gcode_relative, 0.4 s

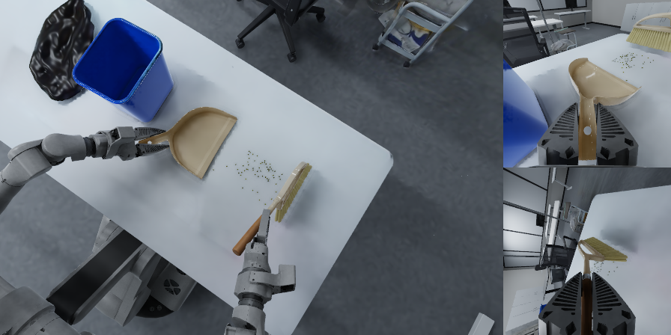R 410 -370 201, 76 31 -57, -47 -34 -81, 23. L 440 69 47, 60 -40 -69, -59 -80 -5, 45. Camera 364 -351 1104, 15 10 -98, 56 -83 0

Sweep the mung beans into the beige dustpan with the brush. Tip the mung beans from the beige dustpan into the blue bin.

T1 G91 G1 X-0.3 Y-0.8 Z1.3 A0.6 B0.1 C0.0 S0.0
T2 G91 G1 X0.0 Y0.0 Z0.0 A0.0 B0.0 C0.0 S0.0
